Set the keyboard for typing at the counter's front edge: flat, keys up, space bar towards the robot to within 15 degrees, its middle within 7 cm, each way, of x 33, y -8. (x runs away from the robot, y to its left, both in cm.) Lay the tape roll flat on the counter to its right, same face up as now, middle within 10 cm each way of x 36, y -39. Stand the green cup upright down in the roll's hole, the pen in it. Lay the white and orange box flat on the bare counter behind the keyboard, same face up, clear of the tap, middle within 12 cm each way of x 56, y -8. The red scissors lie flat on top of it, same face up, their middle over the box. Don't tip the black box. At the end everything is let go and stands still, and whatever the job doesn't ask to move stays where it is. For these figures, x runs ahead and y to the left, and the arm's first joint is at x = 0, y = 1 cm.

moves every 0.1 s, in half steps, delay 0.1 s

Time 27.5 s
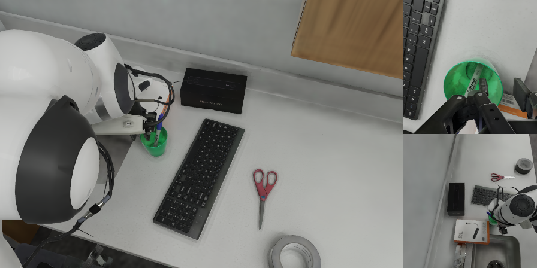C558 R453712376516599497401516507033e445573286

R498526516
R496522517
R496520519
R496518519504502500467
R496516519504502500467
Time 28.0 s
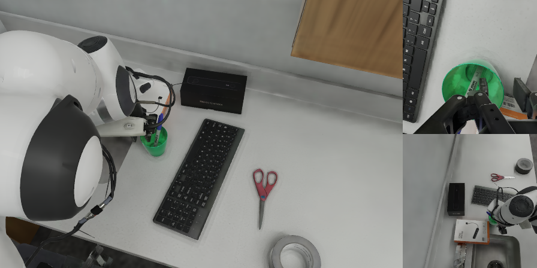C558 R453713376516599497401516507031e445574286

R496516519504504502469
R496516517504504502479
R497516514504502502488
R499512512
R499510510
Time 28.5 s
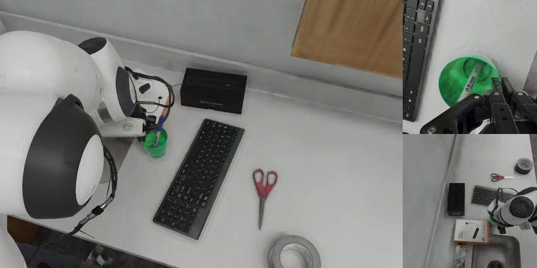C558 R453714377516599499402516508004e445575287

R499510506
R498510504
R498510502
R498510500
R498510500
